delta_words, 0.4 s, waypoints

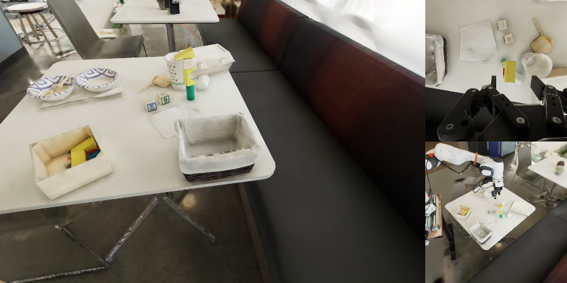R -100 122 614, -2 100 1, -37 -1 93, 60. Camera 408, 2 69 72, 100 -2 0

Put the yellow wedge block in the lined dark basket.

R right 40 down 56 away 32 cw 4 tipright 1 close 1
